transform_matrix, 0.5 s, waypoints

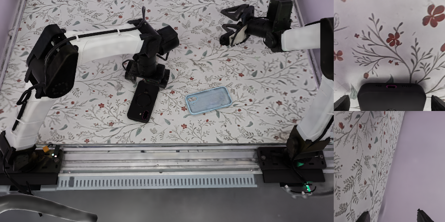R 458 -225 121, 59 74 -32, 21 24 95, 53. L 262 41 22, -1 2 -100, -28 -96 -1, 94. Camera -196 -1 798, 42 -2 -91, -2 -100 2
right matrix: -0.780 0.209 0.590 0.458 0.626 0.244 0.741 -0.225 0.011 0.947 -0.321 0.121; gripper: 0.053
left matrix: 0.960 -0.279 -0.008 0.262 -0.279 -0.960 0.016 0.041 -0.012 -0.013 -1.000 0.022; gripper: 0.094

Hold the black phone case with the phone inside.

right matrix: -0.780 0.210 0.589 0.458 0.625 0.246 0.741 -0.225 0.011 0.946 -0.323 0.121
left matrix: 0.960 -0.279 -0.009 0.264 -0.279 -0.960 0.008 0.039 -0.011 -0.005 -1.000 0.015; gripper: 0.095
